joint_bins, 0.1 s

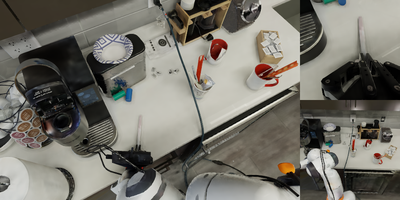R joints 32 23 11 -122 -81 129 -47, 532 305 17, 67 -36 -65, -47 -88 1, 10. Camera 334 342 902, 39 -19 -90, -43 -90 0

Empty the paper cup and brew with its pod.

128 128 128 128 128 128 128 1
